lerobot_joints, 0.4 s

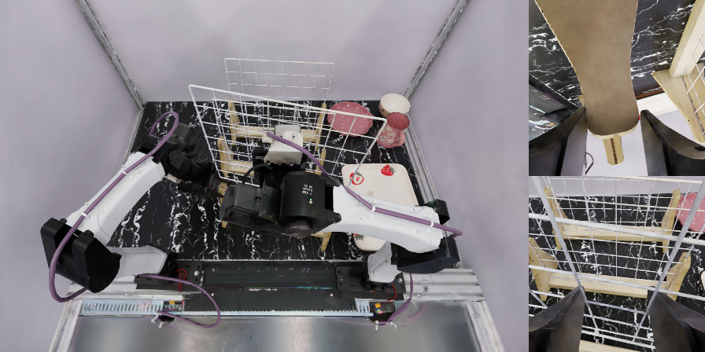R joints 85 96 113 -85 79 66, 182 -18 381, 99 0 -17, 0 -100 1, 47. L joints -21 73 65 -67 14 -99, 215 148 170, 14 -30 -94, 96 -19 21, 41. Camera -142 -5 854, 51 3 -86, 4 -100 -1
{"right_j1.pos": 85.0, "right_j2.pos": 95.5, "right_j3.pos": 113.3, "right_j4.pos": -84.6, "right_j5.pos": 79.2, "right_j6.pos": 65.7, "right_grip.pos": 54, "left_j1.pos": -21.0, "left_j2.pos": 73.4, "left_j3.pos": 64.8, "left_j4.pos": -67.4, "left_j5.pos": 13.6, "left_j6.pos": -99.2, "left_grip.pos": 47}

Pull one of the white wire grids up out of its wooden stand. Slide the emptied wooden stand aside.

{"right_j1.pos": 85.2, "right_j2.pos": 95.4, "right_j3.pos": 112.7, "right_j4.pos": -85.1, "right_j5.pos": 79.1, "right_j6.pos": 65.6, "right_grip.pos": 5, "left_j1.pos": -21.1, "left_j2.pos": 74.3, "left_j3.pos": 64.1, "left_j4.pos": -67.4, "left_j5.pos": 13.3, "left_j6.pos": -99.2, "left_grip.pos": 40}
